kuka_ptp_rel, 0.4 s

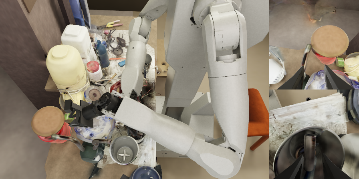R joints -38 -1 92 79 34 -5 61, 272 317 91, -18 35 -92, 32 90 28, 33. L joints -14 51 0 -123 71 36 -41, 539 384 355, 82 11 -57, 13 -99 0, 36. Camera 270 739 1152, 1 -54 -84, -100 -2 0

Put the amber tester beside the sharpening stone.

R: PTP_REL {A1 -0.12, A2 -0.02, A3 -0.02, A4 0.22, A5 0.03, A6 -0.19, A7 0.22}
R: GRIP(34.1)
L: GRIP(36.1)
